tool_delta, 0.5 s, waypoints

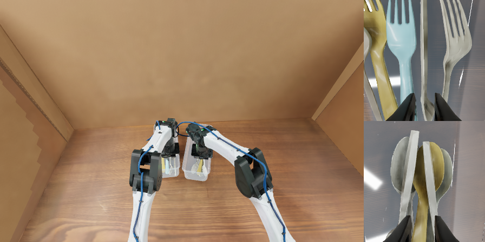R 78 790 517, 5 97 23, 99 -2 -16, 20. L -91 801 520, -2 100 2, 100 2 8, 17. Camera 843, -3 71 71, 100 4 0

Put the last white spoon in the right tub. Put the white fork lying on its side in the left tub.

R511513421511516503501 L463484380492524497501
